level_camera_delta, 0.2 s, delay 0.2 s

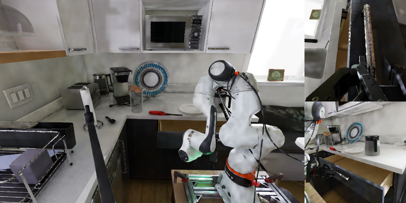R 446 634 795, 79 18 59, -1 96 -28, 34. Camera 559, 0 38 92, 100 0 0

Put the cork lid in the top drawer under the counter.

R495501496500501501509
